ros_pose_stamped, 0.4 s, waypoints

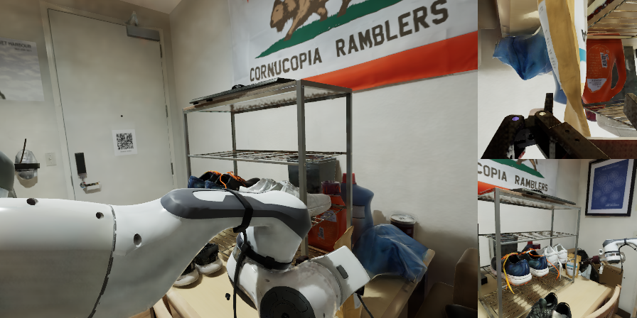R 636 -412 168, 91 24 -33, -22 97 8, 73. Camera 110 -657 514, 67 73 -12, 73 -68 -6
pose: {position: {x: 0.6357, y: -0.4121, z: 0.1684}, orientation: {x: -0.069, y: 0.813, z: 0.097, w: 0.570}}
gripper: {position: 0.0729}

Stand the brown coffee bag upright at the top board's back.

pose: {position: {x: 0.6855, y: -0.4307, z: 0.1229}, orientation: {x: -0.083, y: 0.768, z: 0.072, w: 0.631}}
gripper: {position: 0.0732}
